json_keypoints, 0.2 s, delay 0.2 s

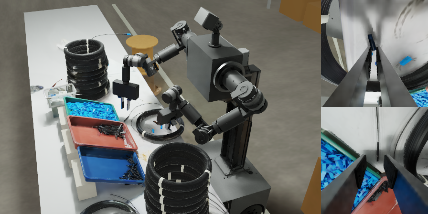R 438 -232 82, 9 8 -99, -71 71 -1, 29. L 242 -33 26, 7 -26 -96, 96 27 -1, 7. Camera 830 1476 1274, -28 -78 -56, -94 34 0
{"right": {"points": [427.5, -242.5, 201.1, 455.8, -249.8, 82.2, 421.0, -215.0, 81.9]}, "left": {"points": [234.1, -1.7, 141.9, 255.1, -29.5, 26.3, 229.2, -36.6, 26.4]}}

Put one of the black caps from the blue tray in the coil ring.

{"right": {"points": [427.5, -242.5, 201.2, 456.1, -250.1, 82.3, 420.9, -214.8, 82.0]}, "left": {"points": [233.6, -1.4, 138.0, 251.7, -30.2, 22.5, 231.7, -35.6, 22.5]}}
